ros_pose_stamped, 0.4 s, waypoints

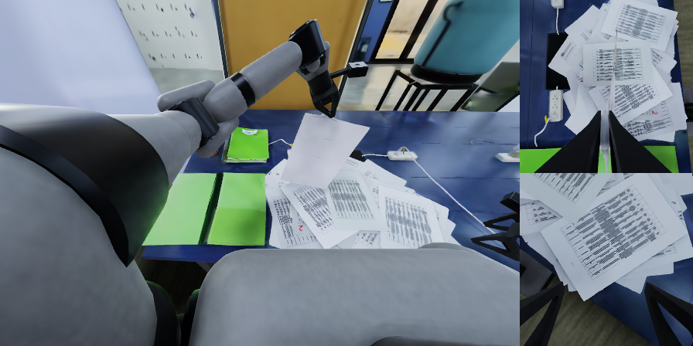R 262 -586 165, 44 26 -86, 53 -85 1, 89. L 552 -161 389, 0 -55 -84, -100 8 -6, 8. Base. Camera 63 59 640, 68 1 -73, 0 -100 -1
right_pose: {position: {x: 0.2621, y: -0.5861, z: 0.1651}, orientation: {x: -0.926, y: -0.266, z: -0.258, w: 0.068}}
right_gripper: {position: 0.0893}
left_pose: {position: {x: 0.5517, y: -0.1606, z: 0.3891}, orientation: {x: 0.645, y: -0.710, z: 0.212, w: 0.189}}
left_gripper: {position: 0.0084}
base: {forward: 0.0000, left: 0.0000, turn_left: 0.000}

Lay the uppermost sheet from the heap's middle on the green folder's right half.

right_pose: {position: {x: 0.2551, y: -0.5782, z: 0.1536}, orientation: {x: -0.914, y: -0.306, z: -0.254, w: 0.081}}
right_gripper: {position: 0.0892}
left_pose: {position: {x: 0.5834, y: -0.0273, z: 0.3954}, orientation: {x: 0.675, y: -0.697, z: 0.198, w: 0.139}}
left_gripper: {position: 0.0000}
base: {forward: 0.0000, left: 0.0000, turn_left: 0.001}
